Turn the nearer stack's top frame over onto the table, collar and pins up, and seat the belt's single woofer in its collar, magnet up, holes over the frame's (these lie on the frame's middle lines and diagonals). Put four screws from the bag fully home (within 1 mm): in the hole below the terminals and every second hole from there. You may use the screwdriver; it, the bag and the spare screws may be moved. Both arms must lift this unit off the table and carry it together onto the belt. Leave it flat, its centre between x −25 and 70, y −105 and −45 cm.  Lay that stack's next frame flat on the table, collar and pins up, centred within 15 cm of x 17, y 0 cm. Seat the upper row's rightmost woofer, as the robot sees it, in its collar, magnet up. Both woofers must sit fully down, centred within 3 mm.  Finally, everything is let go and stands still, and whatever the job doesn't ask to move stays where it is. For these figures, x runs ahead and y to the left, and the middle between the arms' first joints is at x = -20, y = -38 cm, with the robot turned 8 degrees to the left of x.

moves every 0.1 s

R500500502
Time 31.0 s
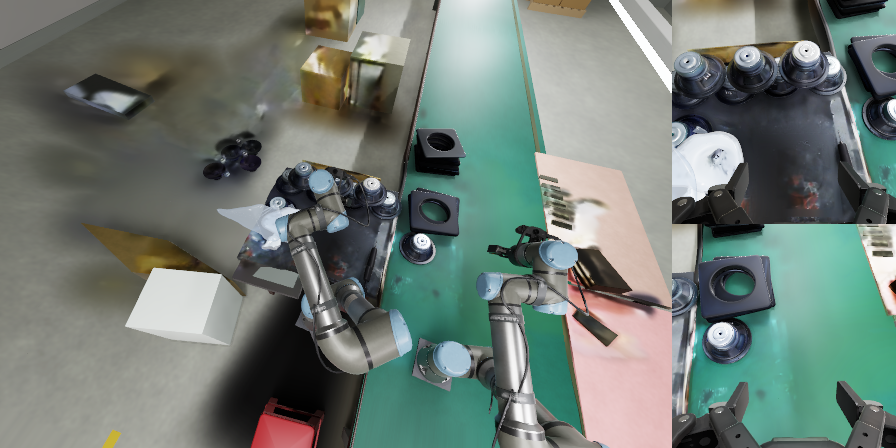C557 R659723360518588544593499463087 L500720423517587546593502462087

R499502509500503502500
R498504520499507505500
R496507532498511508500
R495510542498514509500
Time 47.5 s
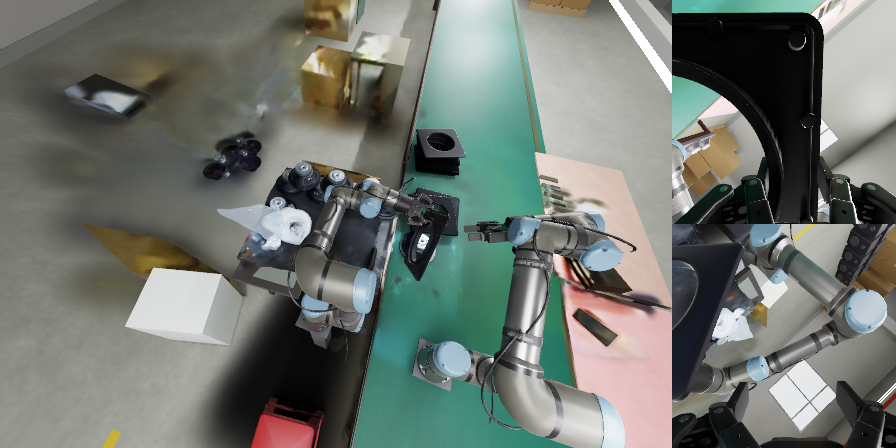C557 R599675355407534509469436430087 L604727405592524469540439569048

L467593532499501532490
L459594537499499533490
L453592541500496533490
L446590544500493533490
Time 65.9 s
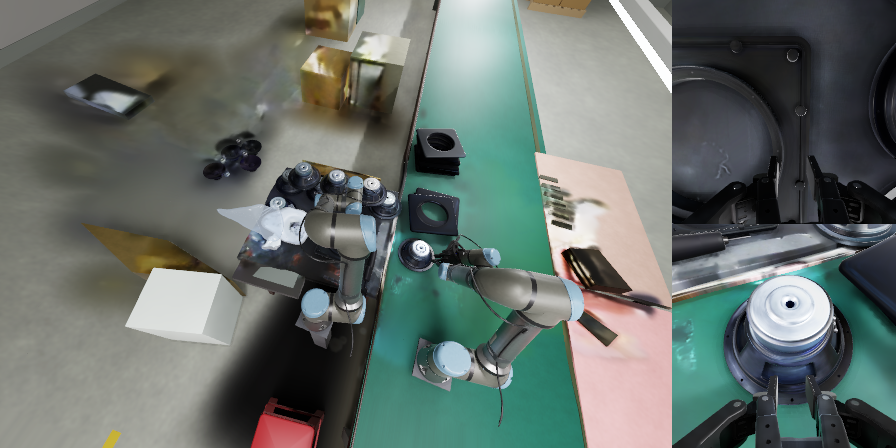C557 R632819402451579536560500580032 L524813459500600500536500593032

hold
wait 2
L500488501
L500461501
L500435501
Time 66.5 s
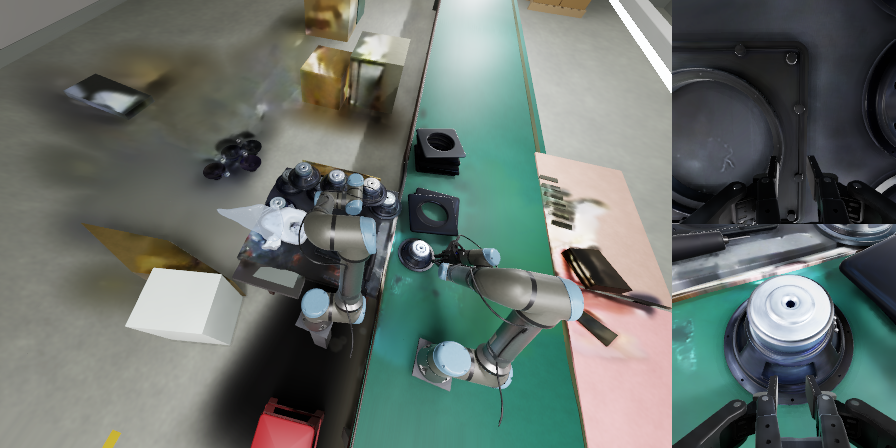C557 R632819402451579536560500580032 L524809459500600500536500593032

L500437499
L500466499
L500491499
hold
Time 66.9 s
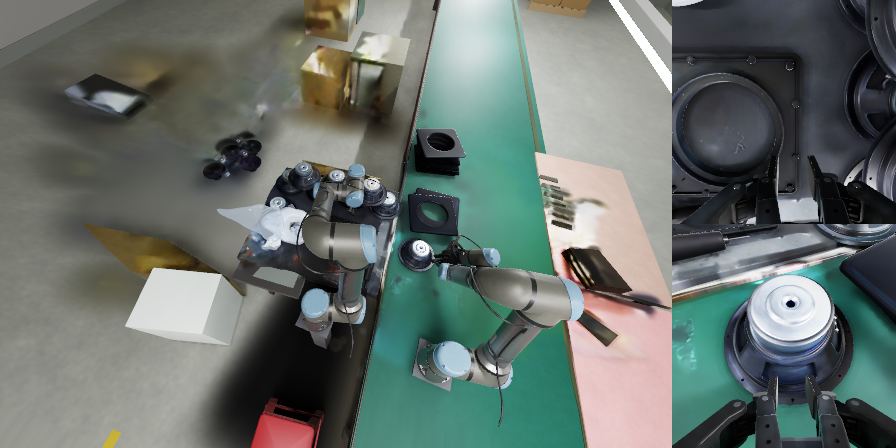C557 R632819402451579536560500580032 L524793459500600500536500593032

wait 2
L501500500
L502500500500502499500
L504500500499505499500
L506499499499508499500
L508499499500511499500
L511498498500513498500
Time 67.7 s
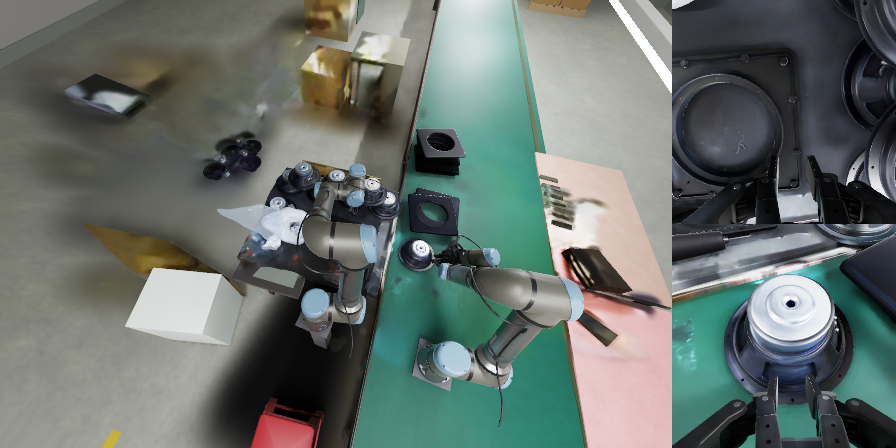C557 R632819402451579536560500580032 L526793459501600500546500589032

L514497498500515497500
L516496497500517496500
L517497497500519496500
L518496497500522496500
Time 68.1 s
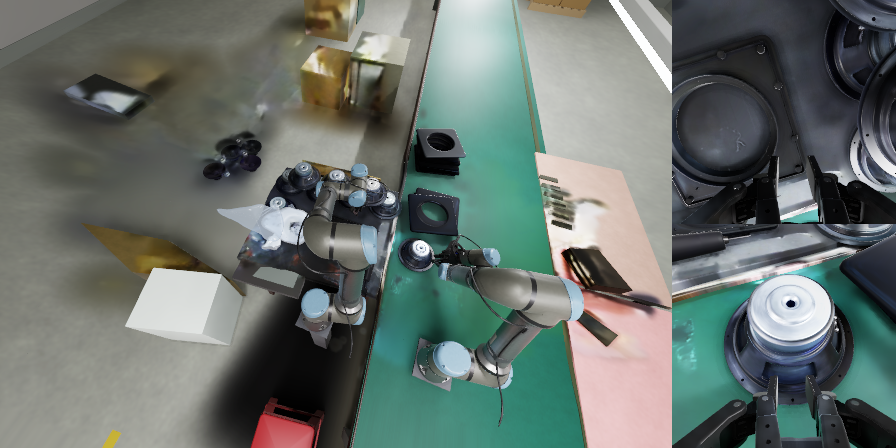C557 R632819402451579536560500580032 L531792458505600499561498579032

L520495497501524496500
L521496496501525495500
L523496495501526495500
L524494494501528495500
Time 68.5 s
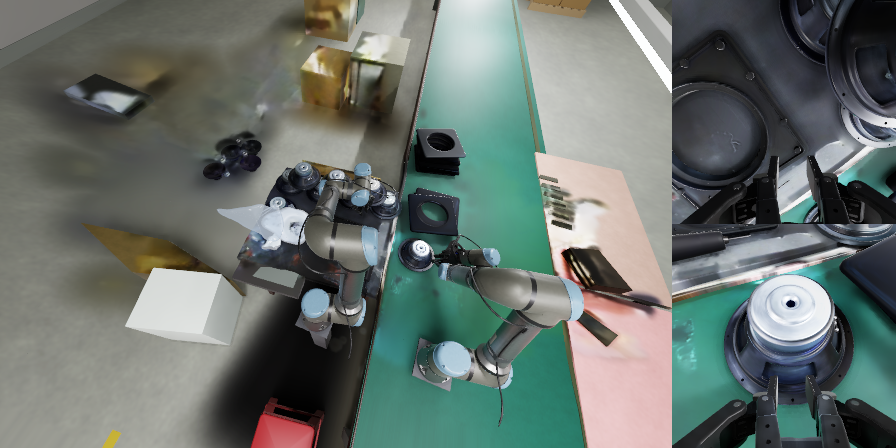C557 R632819402451579536560500580032 L539790456511599497584492553032

L525494494502529494500
L525494493502530494500
L526494492502531493500
L528493491503533493500
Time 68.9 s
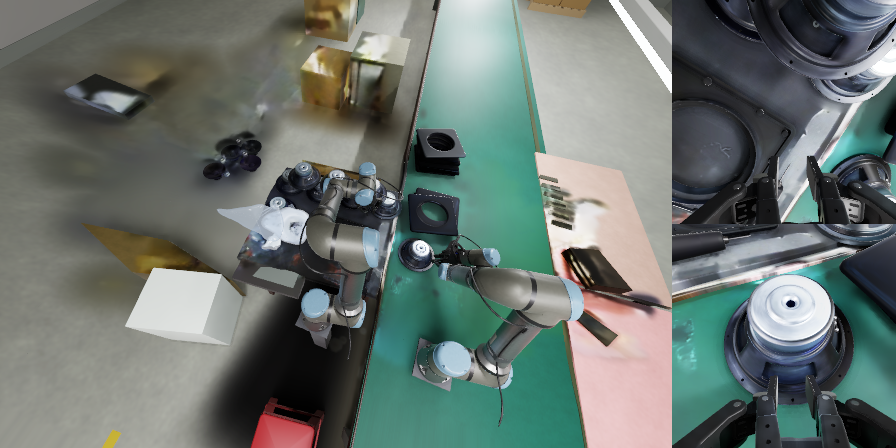C557 R632819402451579536560500580032 L548788454517598495597484518032

L528493491503533492500
L528493491504533493500
L528492490504533492500
L528492489505534492500
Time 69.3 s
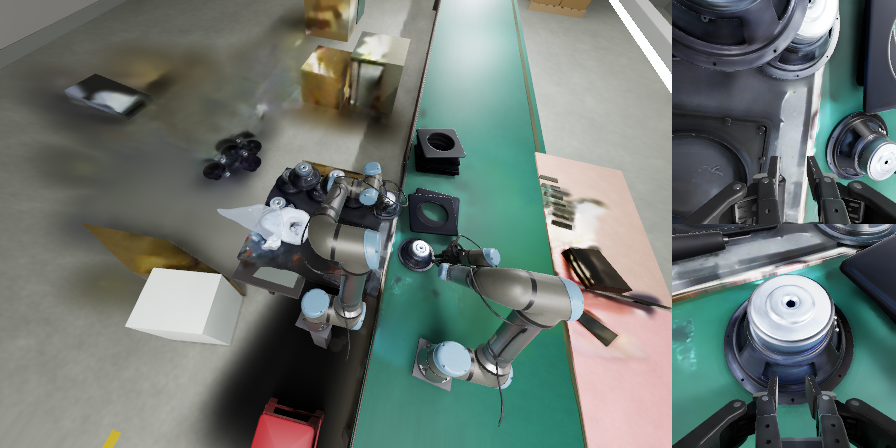C557 R632819402451579536560500580032 L558786450524597491594475476032

L528491488505534491500
L528491488506534491500
L528491488506534491500
L527491487506534491500
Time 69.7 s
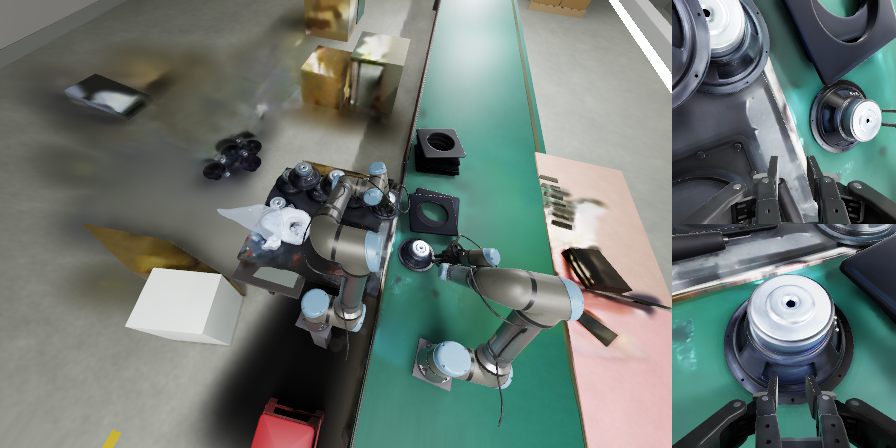C557 R632819402451579536560500580032 L568782446529595487572469438032

L527491487506533491500
L526491486507532490500
L525491487507531490500
L524490486507531490500
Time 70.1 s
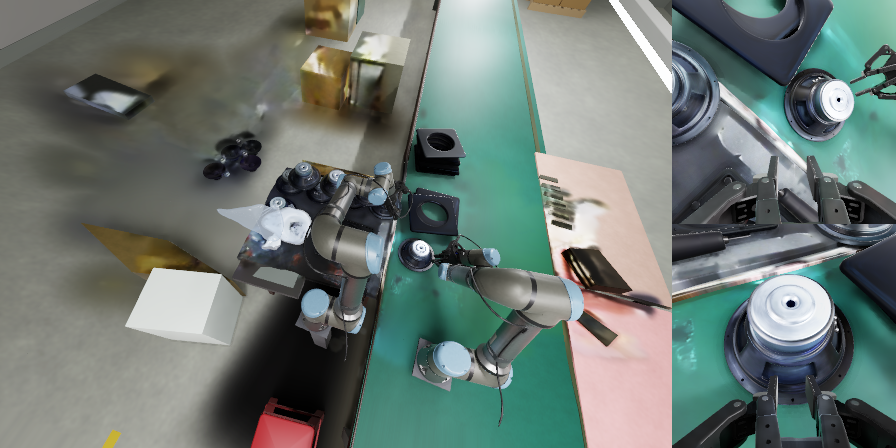C557 R632819402451579536560500580032 L577779441534592481537469413032

L524489486507530490500
L523491486507529490500
L522491487507528490500
L521491487507527490500
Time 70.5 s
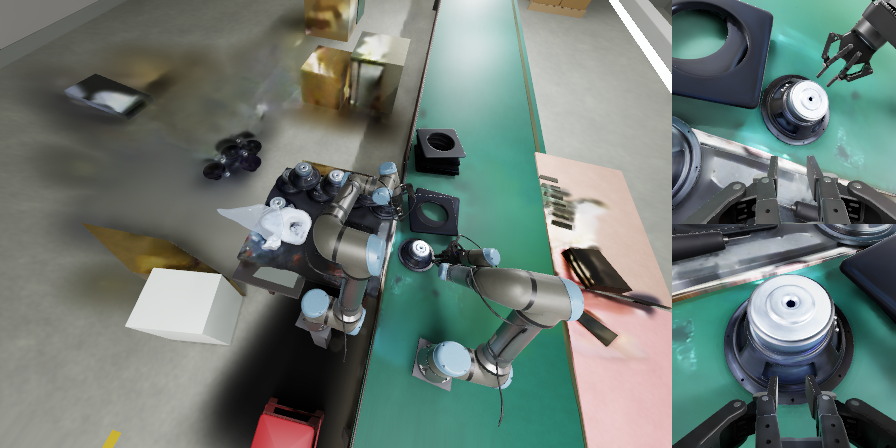C557 R632819402451579536560500580032 L585776436538589476500474403032

L520491487507525490500
L518492487507524491500
L517492489507522491500
L516492489507521492500
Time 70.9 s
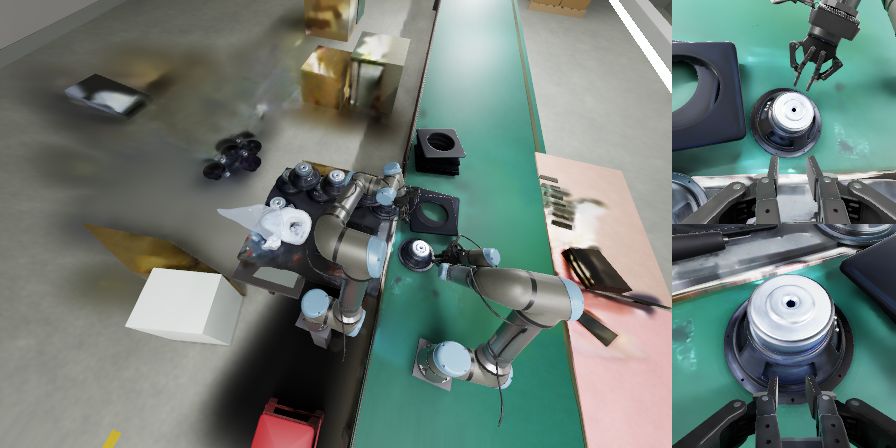C557 R632819402451579536560500580032 L591773432541587473469485406032

L515493490506518492500
L513494490505517493500
L511495492504515494500
L510495493504513495500
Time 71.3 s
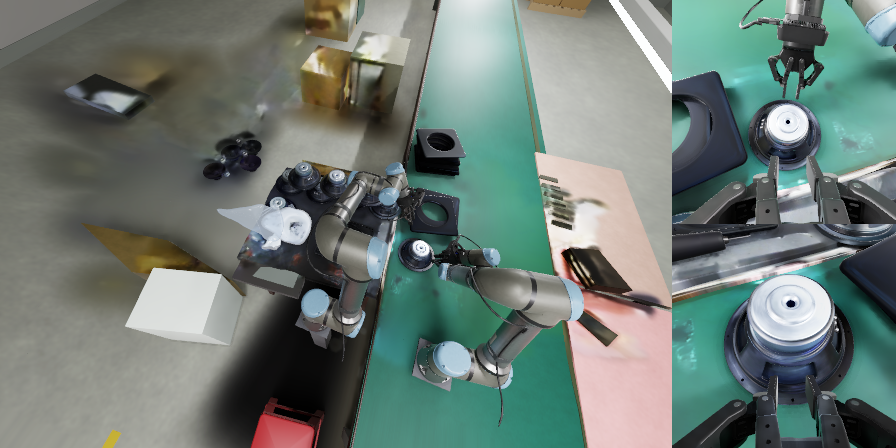C557 R632819402451579536560500580032 L596771428542585469449494414032

L508496494504510495500
L507497495503508496500
L505497496502506497500
L503498497501504498500
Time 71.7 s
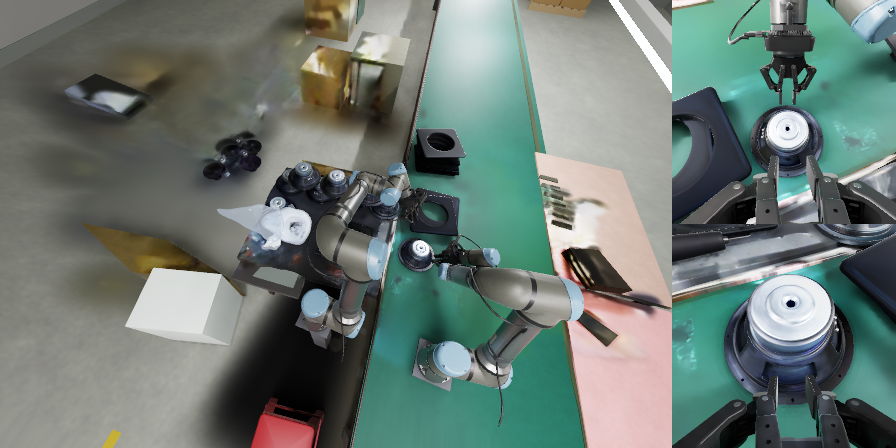C557 R632819402451579536560500580032 L598770427543585468441500419032

L501499499
hold
hold
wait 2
L501511502
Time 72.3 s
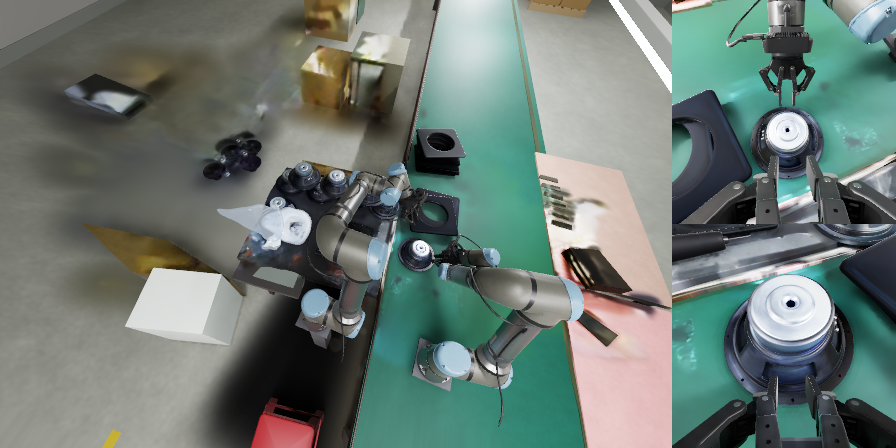C557 R632819402451579536560500580032 L598770427543584468440500420032

L503539506
L504576508
L503602505
L499608498
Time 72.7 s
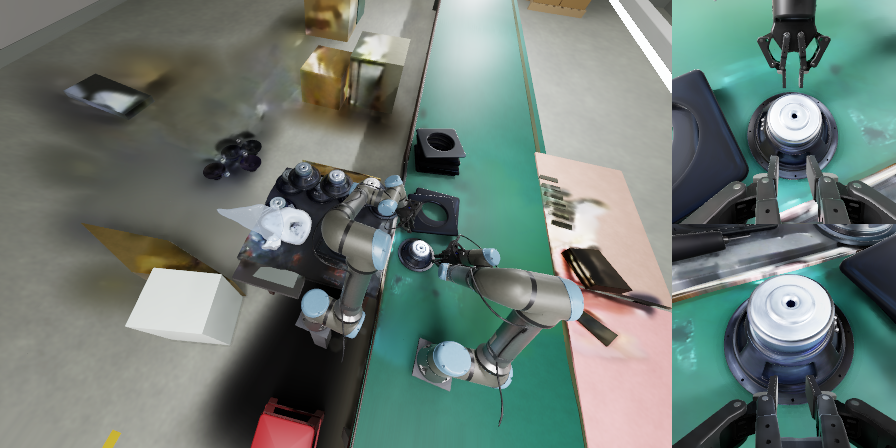C557 R632819402451579536560500580032 L599791429543584468440501420032

L497595492
L496565491
L498530495
L499508498
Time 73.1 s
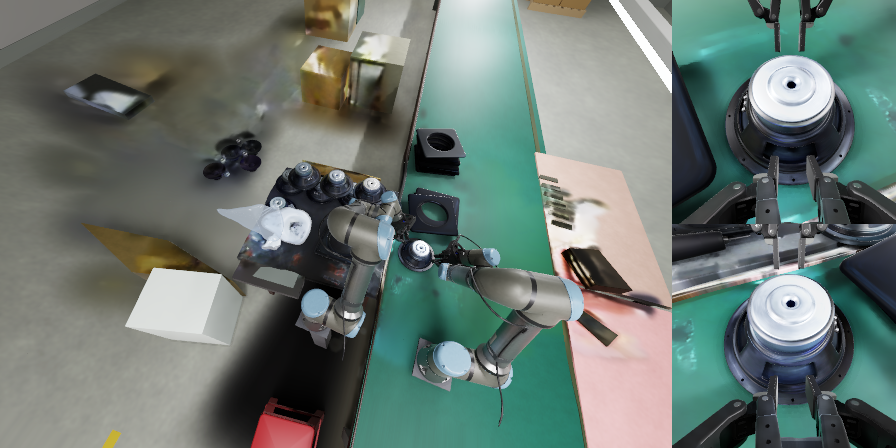C557 R632819402451579536560500580032 L598817427543584468440500420032

hold
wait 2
R497504502 L503506497
R494509504 L505511496
R493511505 L507513495
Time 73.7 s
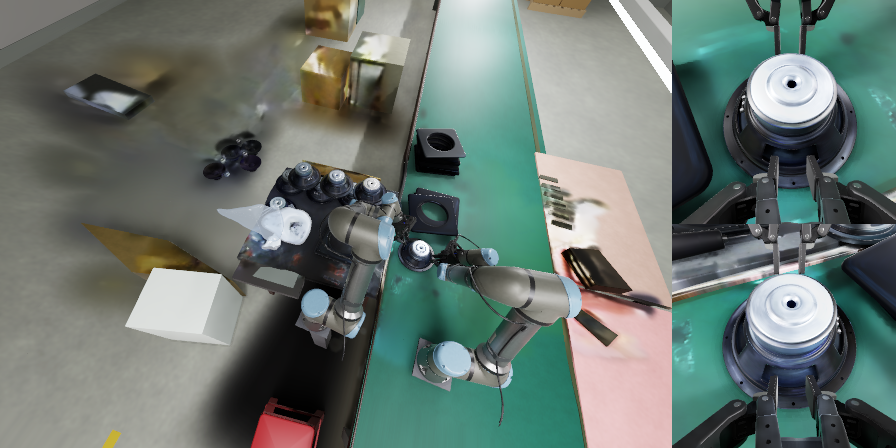C557 R630821403451579536560500580032 L599819426543584468440500420032

R494510505 L506511495
R495509504 L506511495
R495508504 L505510495
R496507504 L505509496
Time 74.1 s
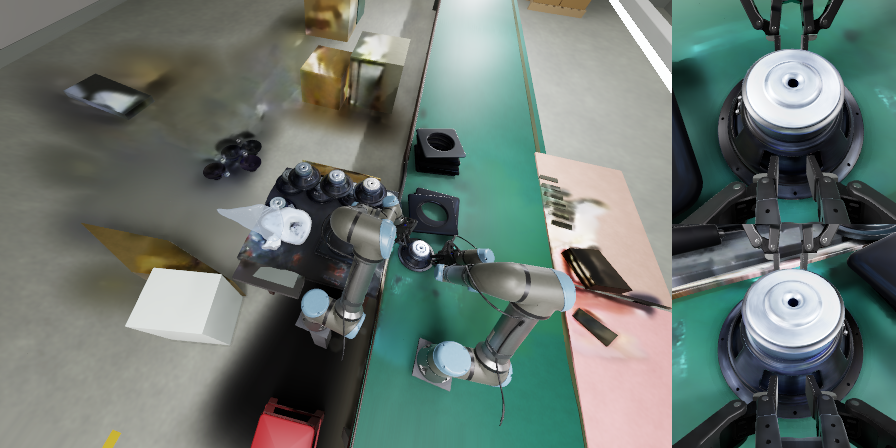C557 R628824404451579536560500580032 L601822425543584468440500420032

R496507504 L504508496
R496507504 L505508497
R496507504 L504508496
R496506504 L505508496
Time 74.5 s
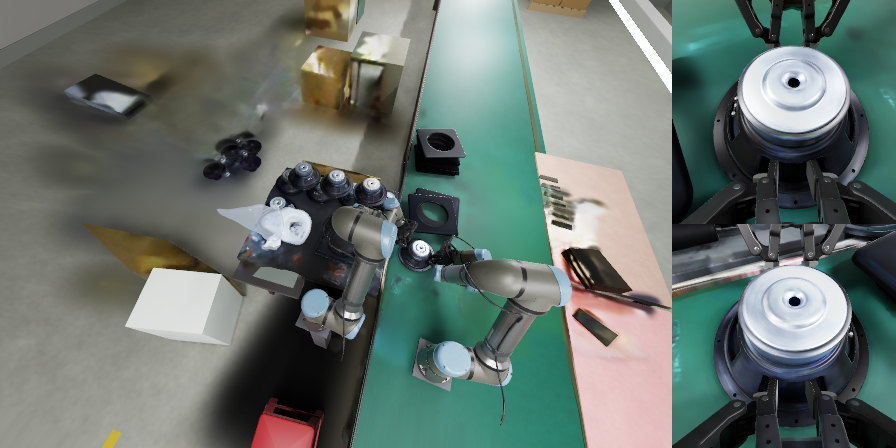C557 R627827405451579536560500580032 L602825424543584468440500420032

R498504503 L503505498
R499501502 L502503499
R499498502 L502499499
R498497503 L503498498
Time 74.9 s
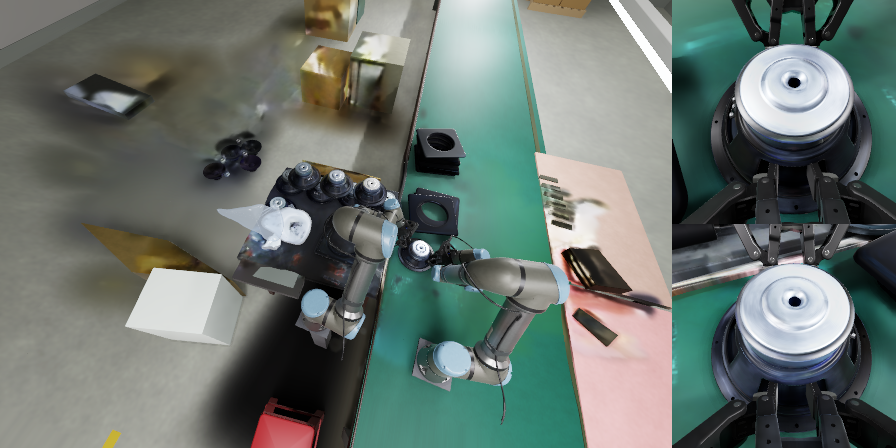C557 R626827406451579536560500580032 L603826423543584468440500420032

R498493503 L503494498
R500490502 L502490499
R498486501 L499485500
R495484502 L497483501
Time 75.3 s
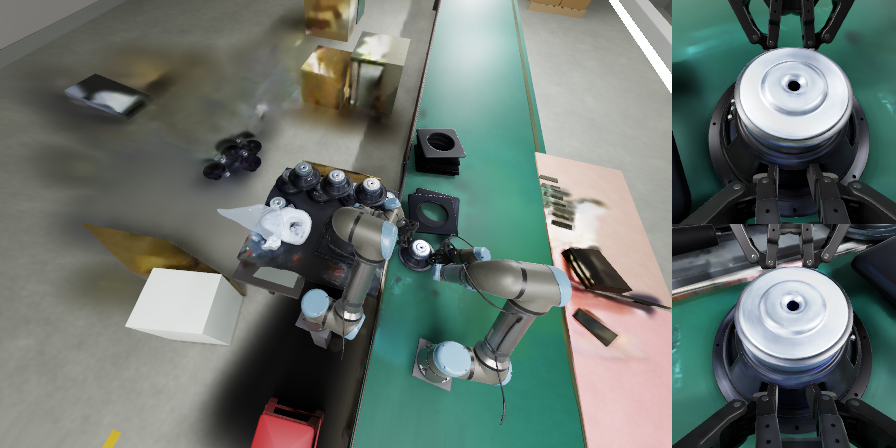C557 R625824406451580536560501580032 L603823422543584468440500420032

R493482503 L495482502
R492482502 L494483502
R493482502 L494483501
R493484502 L494483501
